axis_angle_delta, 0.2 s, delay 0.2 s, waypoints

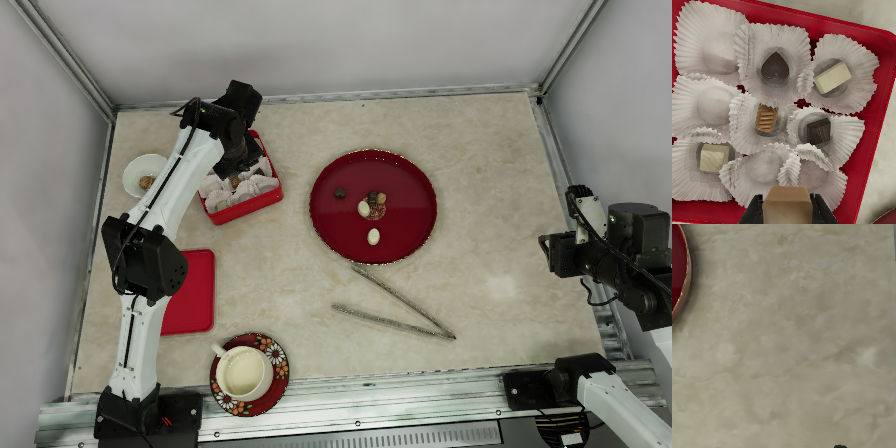R 245 -377 207, 62 6 -78, 9 -100 -1, 44. L 491 223 117, 27 10 -96, 55 -84 7, 23. Camera -10 37 927, 40 -2 -92, -6 -100 0

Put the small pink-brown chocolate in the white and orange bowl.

right position: 0.0 0.0 -0.1; rotation: -0.33 -0.79 0.51 0.3; gripper: 4.4
left position: 2.6 4.2 2.0; rotation: 0.05 -0.52 0.85 9.4; gripper: 1.9
